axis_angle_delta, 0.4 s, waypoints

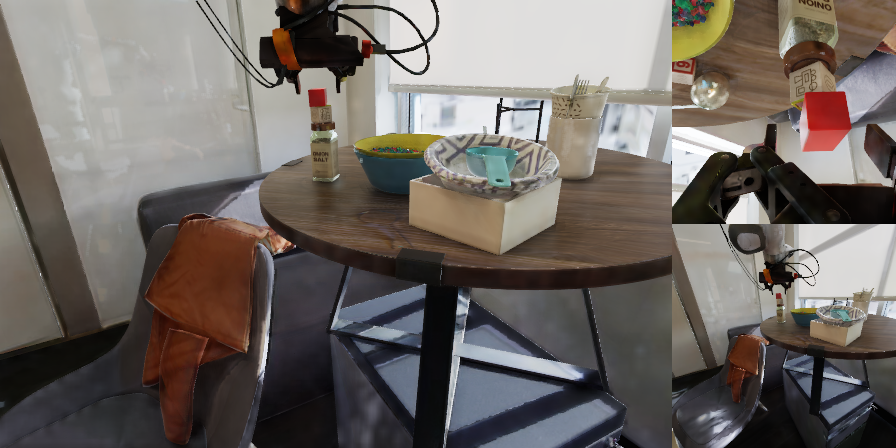R 660 -147 168, 58 40 -71, -55 83 2, 68. Camera 70 -618 209, 74 56 -37, 59 -81 -5

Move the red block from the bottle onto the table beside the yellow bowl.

position: 0.1 0.5 -1.2; rotation: -0.88 -0.47 0.01 1.4; gripper: 6.8
